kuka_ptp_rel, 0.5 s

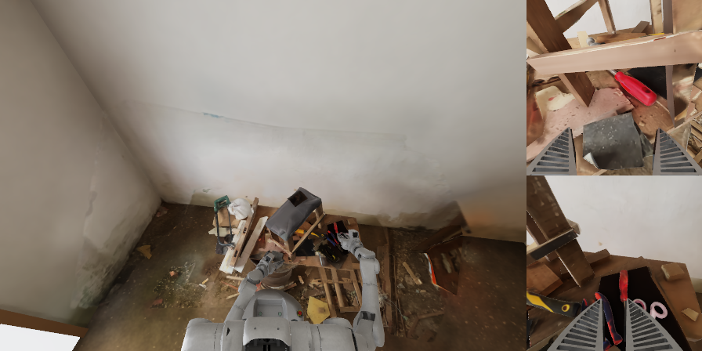R joints -71 -37 16 -90 23 -48 24, 610 -487 129, 75 8 -66, 6 -100 -6, 27. L joints 83 3 25 -106 12 41 -13, 498 -45 36, 65 -41 -64, -56 -83 -4, 105. Camera -67 -17 1460, 68 4 -73, 1 -100 -4

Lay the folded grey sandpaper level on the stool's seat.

R: PTP_REL {A1 -7.07, A2 0.39, A3 5.84, A4 -9.66, A5 2.20, A6 -4.37, A7 -0.64}
R: GRIP(28.7)
L: PTP_REL {A1 0.59, A2 2.50, A3 0.04, A4 0.97, A5 -0.47, A6 -5.11, A7 -1.52}
L: GRIP(115.9)
